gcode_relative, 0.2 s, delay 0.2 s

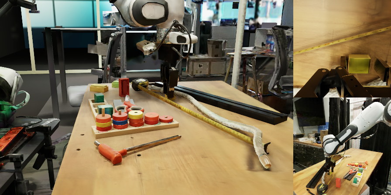R 631 171 24, -1 -1 -100, -24 97 0, 44. Camera 600 -754 265, -4 96 -27, 100 5 0

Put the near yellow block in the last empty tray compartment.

G91 G1 X0.0 Y0.0 Z0.0 A0.0 B0.0 C0.0 S43.9
